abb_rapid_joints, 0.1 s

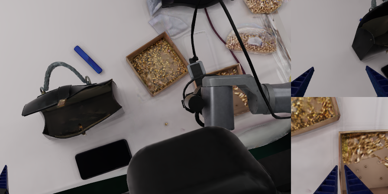R joints -32 -54 55 -133 -35 95 -15, 248 -194 41, 24 -7 -97, -1 -100 7, 15. L joints 53 43 43 -125 109 49 146, 240 408 198, 74 -33 -59, -40 -92 2, 103. Camera 140 18 1096, 15 -5 -99, -32 -95 0
T_ROB_R: MoveAbsJ [-32.3,-53.7,55.3,-133.5,-34.7,94.5,-14.8], vmax, fine, tool0;
T_ROB_R: g_MoveTo 15.2;
T_ROB_L: MoveAbsJ [52.7,43.0,43.3,-125.1,109.0,48.7,146.1], vmax, fine, tool0;
T_ROB_L: g_MoveTo 103.4;

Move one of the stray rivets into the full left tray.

T_ROB_R: MoveAbsJ [-34.8,-55.1,55.4,-135.8,-37.2,95.8,-13.2], vmax, fine, tool0;
T_ROB_R: g_MoveTo 16.0;
